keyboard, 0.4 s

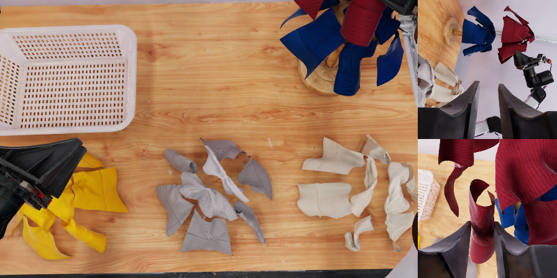R 261 424 356, -45 45 77, 88 35 31, 28. L -195 472 125, 44 22 87, 9 -98 20, 23. Camera 823, 0 96 28, 100 0 0

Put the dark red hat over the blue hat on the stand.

R> d14 w2 e1 x28
